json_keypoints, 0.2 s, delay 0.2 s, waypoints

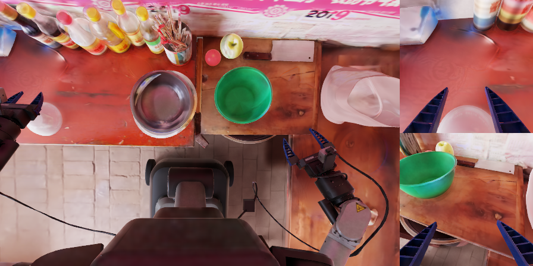R 248 -411 97, 77 31 -56, 36 -93 -1, 102. L 388 569 62, 70 -1 -71, -2 -100 0, 62. Camera 306 -4 827, -6 -5 -100, 1 -100 5
{"right": {"points": [155.4, -447.9, 164.2, 225.7, -354.2, 97.8, 270.1, -468.0, 96.6]}, "left": {"points": [303.9, 570.6, 147.8, 387.5, 528.3, 62.3, 388.9, 610.6, 62.6]}}

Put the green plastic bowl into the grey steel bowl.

{"left": {"points": [303.1, 571.0, 143.2, 387.7, 528.9, 58.2, 387.4, 612.5, 57.7]}}
